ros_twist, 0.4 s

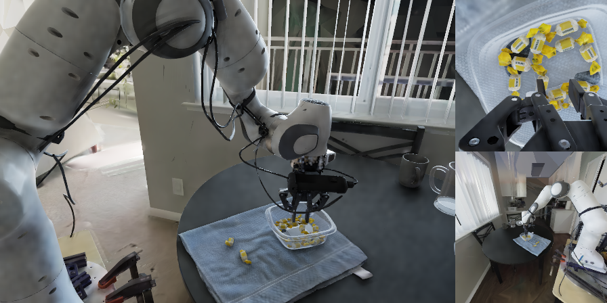R 640 -28 64, 0 0 -100, -78 62 0, 30. Camera 62 -502 602, 51 75 -42, 82 -57 0

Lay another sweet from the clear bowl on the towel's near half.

twist: {linear: {x: 0.000, y: -0.001, z: -0.018}, angular: {x: 0.00, y: 0.01, z: 0.00}}
gripper: {position: 0.031}
